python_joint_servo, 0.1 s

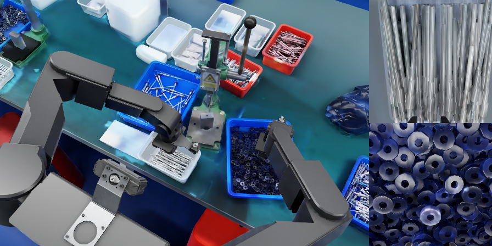R joints -69 27 92 -66 -88 -32 68, 540 -194 67, 1 0 -100, 14 -99 0, 22. L joints 75 -29 -105 93 67 -19 -67, 398 97 88, 1 0 -100, -100 -1 -1, 14. Camera -81 -236 1137, 47 27 -84, 50 -86 0
right.servo_j([-1.196, 0.468, 1.602, -1.149, -1.540, -0.553, 1.195])
right.gripper.move(0.022)
left.servo_j([1.312, -0.510, -1.840, 1.621, 1.163, -0.339, -1.168])
left.gripper.move(0.014)

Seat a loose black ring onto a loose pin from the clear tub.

right.servo_j([-1.191, 0.459, 1.604, -1.126, -1.542, -0.533, 1.188])
left.servo_j([1.299, -0.505, -1.845, 1.611, 1.146, -0.341, -1.159])
left.gripper.move(0.013)
